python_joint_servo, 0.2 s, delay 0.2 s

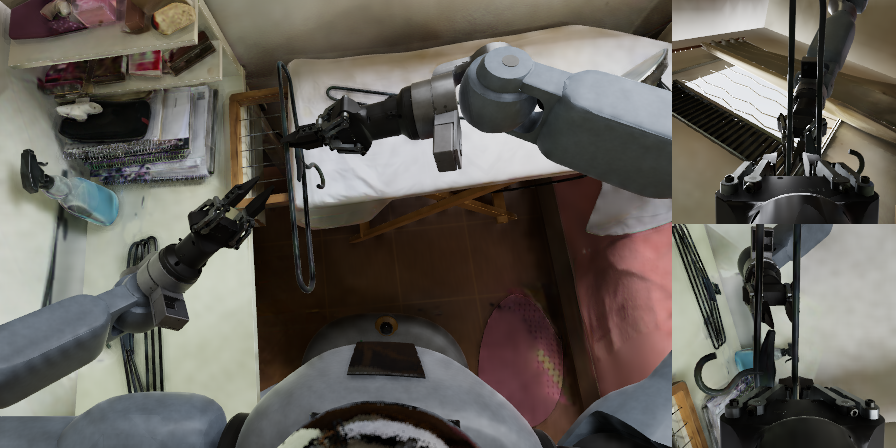R joints -150 -46 113 105 10 31 -15, 400 140 314, -8 96 -26, 24 27 93, 7. L joints 55 10 30 -124 27 -31 -66, 333 178 308, 57 -75 32, -17 -49 -85, 29. Camera 143 0 869, 23 11 -97, 3 -99 -11
right.servo_j([-2.612, -0.810, 1.980, 1.829, 0.179, 0.544, -0.259])
right.gripper.move(0.007)
left.servo_j([0.951, 0.175, 0.524, -2.160, 0.474, -0.550, -1.150])
left.gripper.move(0.029)

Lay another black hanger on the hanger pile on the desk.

right.gripper.move(0.000)
left.servo_j([0.935, 0.156, 0.488, -2.186, 0.417, -0.530, -1.072])
left.gripper.move(0.031)
